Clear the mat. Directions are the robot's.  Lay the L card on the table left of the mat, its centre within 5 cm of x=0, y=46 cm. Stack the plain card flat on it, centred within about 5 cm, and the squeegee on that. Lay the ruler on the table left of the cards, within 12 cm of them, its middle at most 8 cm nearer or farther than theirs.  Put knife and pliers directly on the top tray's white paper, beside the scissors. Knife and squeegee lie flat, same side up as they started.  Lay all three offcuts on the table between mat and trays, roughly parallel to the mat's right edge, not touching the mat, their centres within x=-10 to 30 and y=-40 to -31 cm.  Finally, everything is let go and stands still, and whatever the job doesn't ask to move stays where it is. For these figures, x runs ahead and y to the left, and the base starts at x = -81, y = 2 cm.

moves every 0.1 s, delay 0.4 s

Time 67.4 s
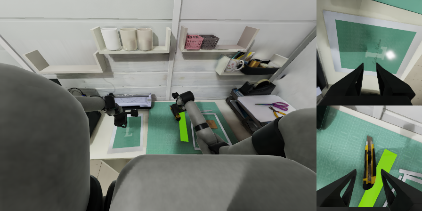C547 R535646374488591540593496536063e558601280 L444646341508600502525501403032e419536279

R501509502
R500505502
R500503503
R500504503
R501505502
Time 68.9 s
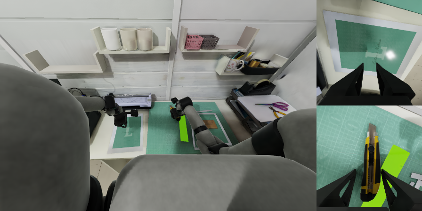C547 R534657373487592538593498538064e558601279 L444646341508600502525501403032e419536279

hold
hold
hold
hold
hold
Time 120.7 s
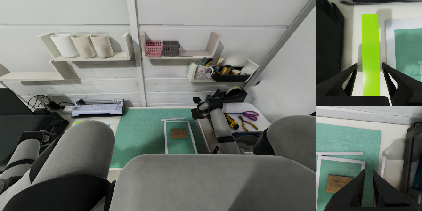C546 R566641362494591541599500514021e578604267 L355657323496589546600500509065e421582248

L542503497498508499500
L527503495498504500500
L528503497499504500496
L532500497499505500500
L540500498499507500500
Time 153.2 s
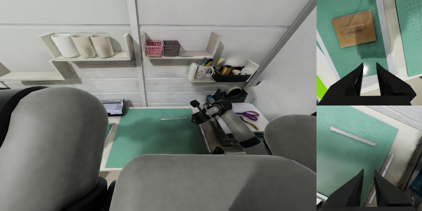C546 R563640347482592535589501545025e601593260 L401653309508597523596499472034e412533255

R484502473501486501500e525467498 L499495502
R489501477501488500500 L500496502
R491501480502488499500 L499497501
R484502474501485500500 L498498501
R485501476500488501500 L499498501
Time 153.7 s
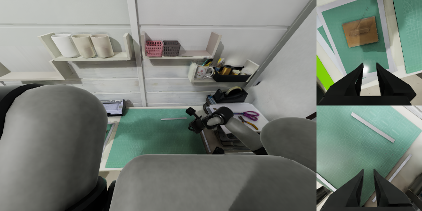C546 R554642334472591529577503564025e610585255 L399649310507597524596500473034e412529254

R489501479501489501500e511475504 L499498501
R485501476502485501500e510471506 L499498501
R490501479501489500500
R489500481501489500500
R483500476502485501500
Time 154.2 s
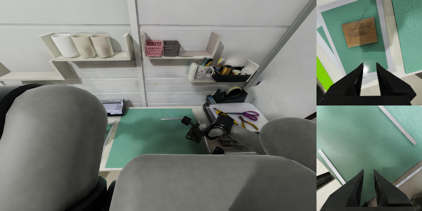C546 R548644322466591524561502579025e617574254 L400649310507597524596500473034e412529253

R484501476500488502500e502483506
R487500479500488501500e502482508
R488500481503486500500
R489500484502489501500
R487502477500489501500
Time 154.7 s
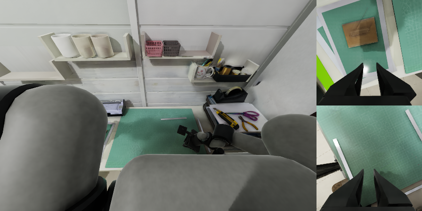C546 R540646308460590516541502591025e620567255 L399649310507597524596500473034e413529253

R485501476501487501500e498490507
R484500476500488502500e497489510
R492505495502493501500
R494508504503496501500
R493511495500497501500
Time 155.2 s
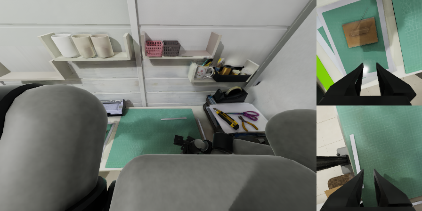C546 R535647297457590508521501598025e620563256 L399649310507597524596500473034e413529253

R493509493499497501500e495501508
R493507494499497502500e496498510
R495503503
R496503505503499501500
R495505500
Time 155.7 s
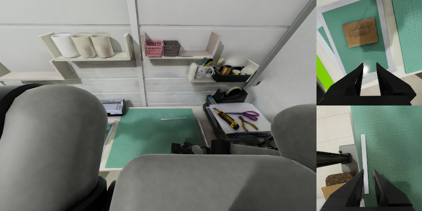C546 R532652292456590504510500599025e618562258 L399649310507597524596500473034e413529253

R494505499501498501500
R494502498e496499508
R495500499e497497507
R497497504
R497497506
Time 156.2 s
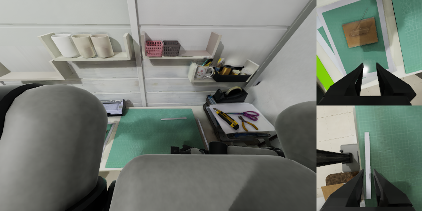C546 R531655290456590503508500600025e617562260 L399649310507597524596500473034e413529253

R496498503
R496498503
R498498503
R499499502
hold
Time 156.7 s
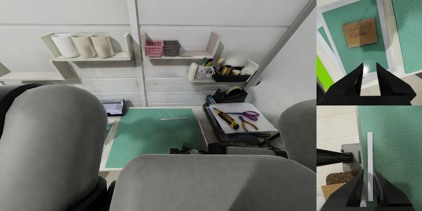C546 R531656289456590501506501600025e617562262 L399649310507597524596500473034e413529253

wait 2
R498504501
R497509502
R497510502
R498508498
R499507498
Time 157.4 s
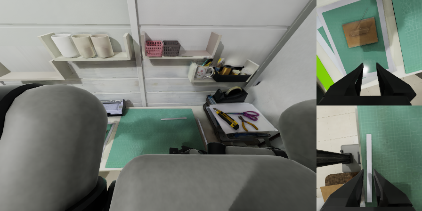C546 R530656290455589502506501600025e616562262 L399649310507597524596500473034e413529253

R499506499
R499505499
R499504499
R500502499
Re499498504
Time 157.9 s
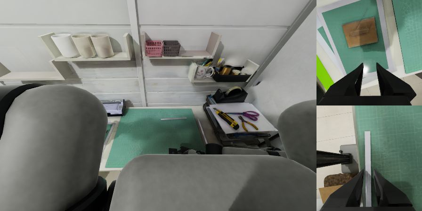C546 R529660290455589502507501600025e615565263 L399649310507597524596500473034e413529253

R500501499500499500495
R500501501500500500495
R500501499500500500495
R500501498500500499495
R500501498500500499495
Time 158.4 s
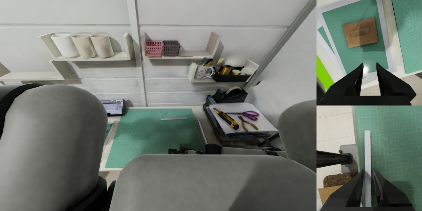C546 R529661291455589502506501600024e615566263 L399649310507597524596500473034e413529253

R500500499500500500495
R500500499500500500495
R500501499500500500495
R501501499499500499495
R502501499499500499495
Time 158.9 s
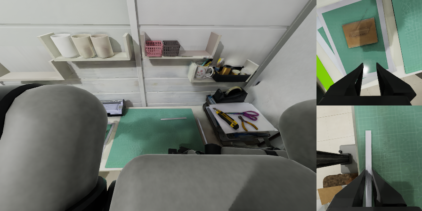C546 R529661291454589502506500600015e614566264 L399649310507597524596500473034e413529253

R501501499500500500495
R502496499500500500509
R502492499
R501483499
R501475501
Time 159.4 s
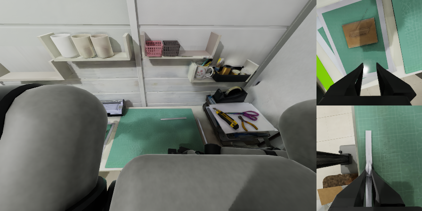C546 R528661291454589503506500600013e614566264 L399649310507597524596500473034e413529253

R500466500
R502462499
R502474500
R503491500e501488504
R502499498e499494504
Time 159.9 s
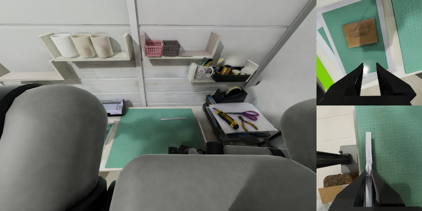C546 R529655291454589503506500600013e616562263 L399649310507597524596500473034e413529253

R500498502
R497496503
R498496502
R498497501
R499498501
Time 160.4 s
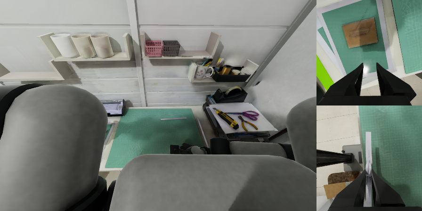C546 R530648290455589502506501600013e617555264 L399649310507597524596500473034e413529253

hold
R499498500
hold
hold
hold
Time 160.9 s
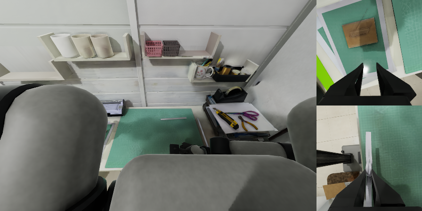C546 R530647290455589502506500600013e617555264 L399649310507597524596500473034e413529253

hold
R507500513501505498500
R515501526502510497500
R521502534504512496500
R515504516501507496500
R517505515500508496500e499495506
R519504524501511496500e498495507
R522502535504512495500
R511500522503507498500
R513503518501507497500
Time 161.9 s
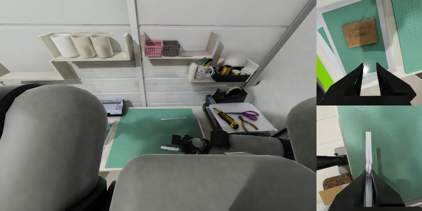C546 R534647302458590512520496598013e617555265 L399649310507597524596500473034e413529253

R517504523501510496500
R521503533503512495500
R512502518501507497500
R512504515500507498500
R516504522501510497500
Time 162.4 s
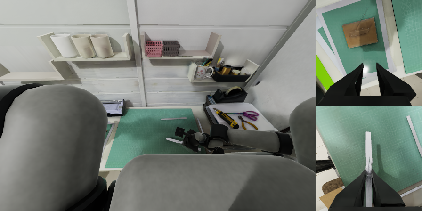C546 R542647314465591522536491593013e617555267 L399649310507597524596500473034e413529253

R522503532503513495500
R511502518501507497500
R512504514501508497500
R520505520502512496500
R520504521502512496500
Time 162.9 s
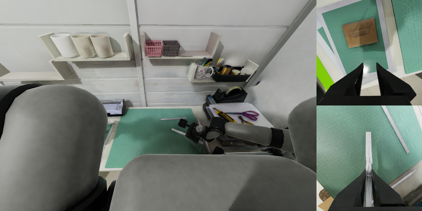C546 R550648328475591532551484584013e616558269 L399649310507597524596500473034e413529253

R521504516502513496500e497519495
R524507513502516496500e496526491
R528510505502518495500
R524511499502518496500
R524512493502518496500e475568456
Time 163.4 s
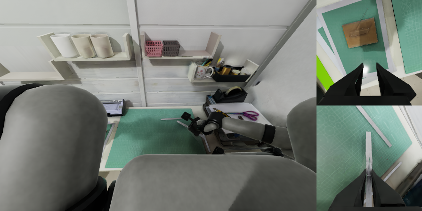C546 R558648340487590541565477572013e614564270 L399649310507597524596500473034e413529253

R521517486501518497500
R517520481500517498500
R521512487502518497500
R523506492503517496500
R517507492502514498500
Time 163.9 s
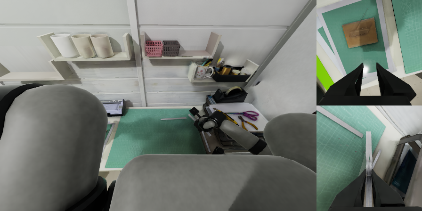C546 R575649347511586551582463544013e608585258 L399649310507597524596500473034e412529253

R514507492501512498500
R510504494500507498500
R507504494500505499500
R510503495500506498500e482509493
R510503496501507498500e479510493
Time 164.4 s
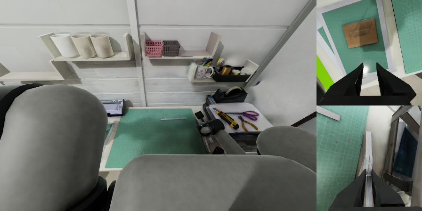C546 R585653343529582550588457519013e593602246 L399649310507597524596500473034e412529253

R504505494500505501500
R506504495500505500500
R509503496500505499500
R508502497500505499500e481507497
R506503496500504499500e481507496
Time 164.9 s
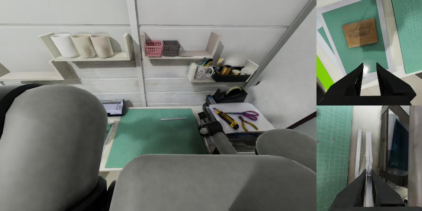C546 R590654342537579548588454508013e585607243 L399649310507597524596500473034e412529253

R498504496
R498503496
R500502498
R500501498
R500501498
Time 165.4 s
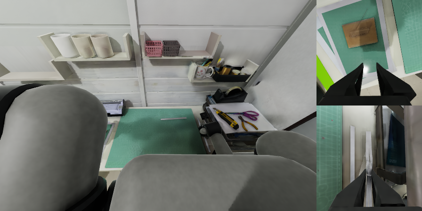C546 R593655341541578547588453501013e579609242 L399649310507597524596500473034e412529253

R500501498
R500501498
hold
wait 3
R505504500
R508506500
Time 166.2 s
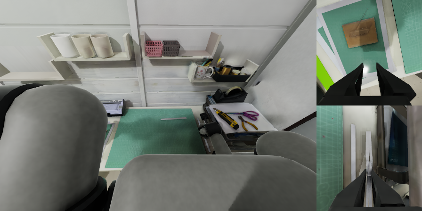C546 R592655341541578546588453501013e578609242 L399649310507597524596500473034e412529253

R508506500
R506505501
R506505501e492502497
R507505501e490503497
R502504501
R501502502
R504501502
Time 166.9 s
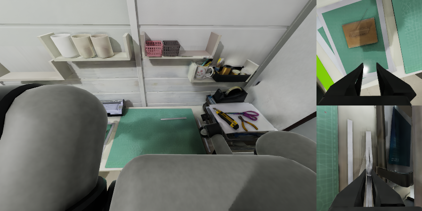C546 R595657340541579546588453501013e578609241 L399649310507597524596500473034e412529253

R504502502
R503502502e494501499
R501501501e494501499
hold
R499500502500499500514
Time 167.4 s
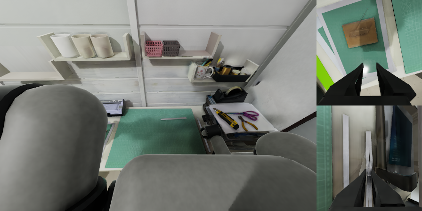C546 R597659340541579546588453501013e576610241 L399649310507597524596500473034e412529253

R499499503501499500511
R500499502501499500505
R500499502
hold
hold
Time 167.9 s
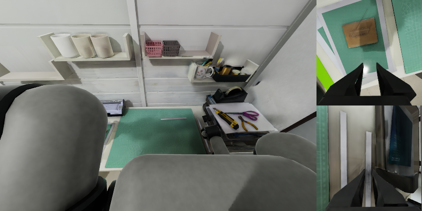C546 R598660340542579545588452501021e575610240 L399649310507597524596500473034e412529253

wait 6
R494493500
R488487500
R474474500499499500500
R463464502499498500500
R466471509499491501500
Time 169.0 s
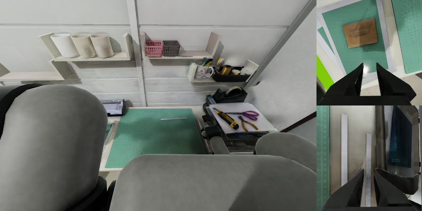C546 R598660341541578546588453501024e575610240 L399649310507597524596500473034e412529253

R474486512497485502500
R478497511495482503500
R478498511495482503500
R477499511495482503500
R477498513496482503500
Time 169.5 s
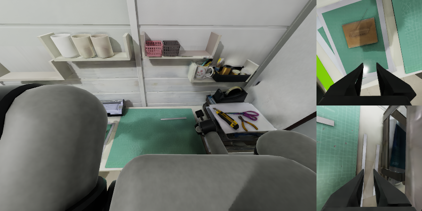C546 R582649343534580549589455511024e577609244 L399649310507597524596500473034e412529253

R477498514496482503500
R478498513496482503500
R477497513496482503500
R478497513496482503500
R478497514497482503500
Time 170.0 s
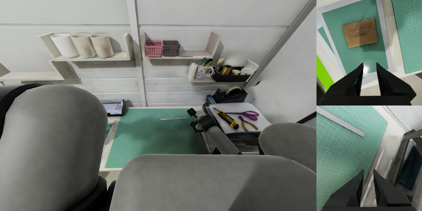C546 R570650348512587548583464543024e591601252 L399649310507597524596500473034e412529253

R478497514497482503500
R477497513496482503500
R477497513496482503500
R477496514496482503500
R476496514496482504500
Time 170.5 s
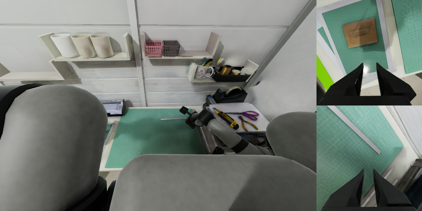C546 R557651354491590542566474570024e599591264 L399649310507597524596500473034e412529253

R475495516497482504500
R472495515498482504500
R471496513497482504500
R471497513496481504500
R471496514497481504500
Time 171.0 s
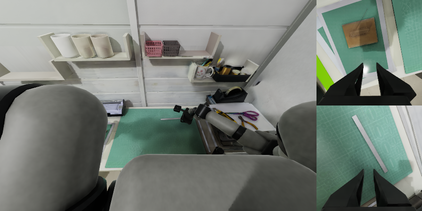C546 R546652359473592527541486590024e600582275 L399649310507597524596500473034e412529253

R470495514497482504500
R472498512496481504500
R474499512496481505500
R491500510498489503500
R505500507500496501500
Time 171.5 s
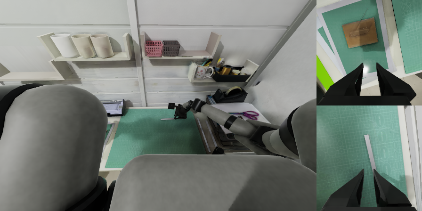C546 R534652365460591509511495599024e594578285 L399649310507597524596500473034e412529253

R511503502
R511505501500498500500
R509504501
R508504500
R506503500
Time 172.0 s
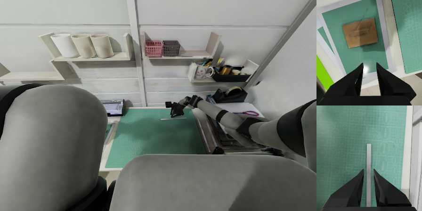C546 R529653368455589496490500600024e586576292 L399649310507597524596500473034e412529253

R508503500
R509503500499499499500
R506503500
R503501501
R498498501
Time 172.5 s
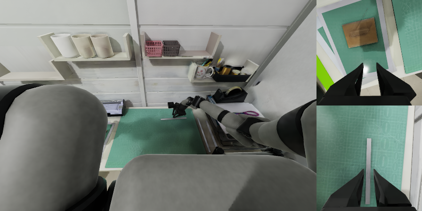C546 R533655369455589495488500599024e586576292 L399649310507597524596500473034e412529253

R497498501
R497498501
R497498500
R497498501
hold
R498499500
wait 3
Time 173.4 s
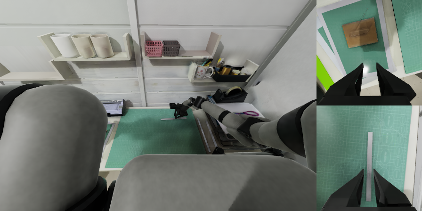C546 R536656369456589494488501599024e586576292 L399649310507597524596500473034e412529253

R498503500500502500500
R496507500500504500500
R496509500500503500500
R497509501
R499507502
R499506501
R498505501
R499505501
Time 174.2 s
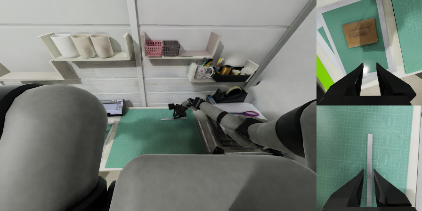C546 R534658368456589494489502599024e585578292 L399649310507597524596500473034e412529253

R500502502
R499500502
R499500502501501501495
R499500501501501501495
R499500501501501500495
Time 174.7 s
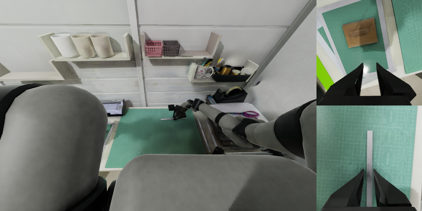C546 R534661368456589494490502599024e583578292 L399649310507597524596500473034e412529253

R500500500501500500495
R501500500500500500495
R501500500500501500495
R500499500500500500495
R500500500500500500495
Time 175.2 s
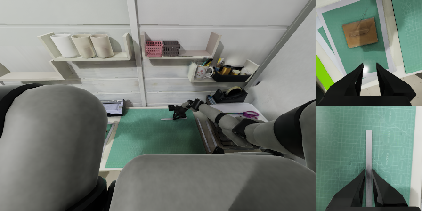C546 R534661369455589495490501600016e583579292 L399649310507597524596500473034e412529253

R500500499500500500495
R500500499500500500495
R500497500500500500509
R500494500
R495491500
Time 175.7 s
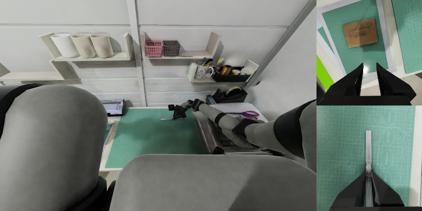C546 R534661369455589495491501600012e583579292 L399649310507597524596500473034e412529253

R491492499
R480488499
R474485501
R474484502
R477485501
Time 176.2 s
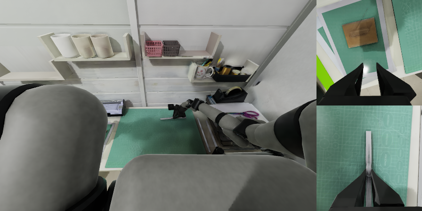C546 R533659369455589496491500600012e584579292 L399649310507597524596500473034e412529253

R483489500
R485490500
R486491500
R488491500
R489492500
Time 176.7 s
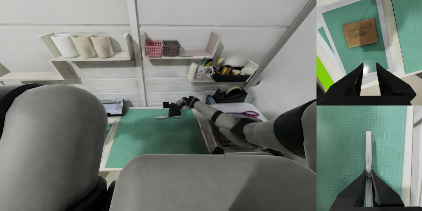C546 R524655369455589496491500600012e582578293 L399649310507597524596500473034e412529253

R490493500
R490493499
R490493499
R492494499
R495495500
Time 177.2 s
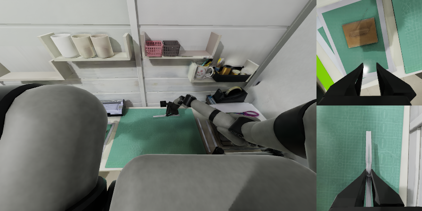C546 R519652369455589497492500600012e580578294 L399649310507597524596500473034e412529253

R497496499
R498497499
R498497499
R498498499
R498498500
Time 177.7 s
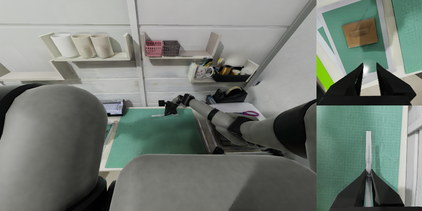C546 R516651369455589497491499600012e579578294 L399649310507597524596500473034e412529253

R498498500
hold
hold
hold
R512501495501508499500
R524501490502516498500
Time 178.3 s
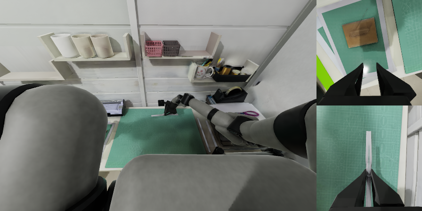C546 R516650369455589496491500600012e580578294 L399649310507597524596500473034e412529253

R535506487503520497500
R539510486502520496500
R536509485502519496500
R533505487503519497500
R535504489504520497500
R536505488503520496500
R533506486502519496500
